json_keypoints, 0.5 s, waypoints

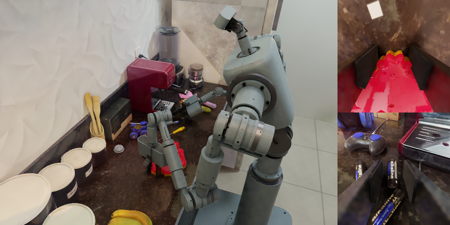R 430 -243 19, 75 40 -52, 47 -88 1, 32. L 360 217 16, 0 0 -100, 96 -29 0, 48. Camera -27 995 948, 31 -77 -56, -93 -37 0
{"right": {"points": [339.3, -291.1, 81.5, 417.4, -220.1, 18.8, 442.1, -266.3, 19.1]}, "left": {"points": [360.3, 217.2, 135.6, 392.3, 207.4, 15.4, 327.3, 227.3, 15.7]}}

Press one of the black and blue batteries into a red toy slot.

{"right": {"points": [338.4, -290.5, 82.1, 423.7, -233.6, 18.9, 433.2, -251.2, 19.0]}, "left": {"points": [360.4, 217.1, 135.7, 370.9, 213.9, 15.7, 348.9, 220.6, 15.8]}}
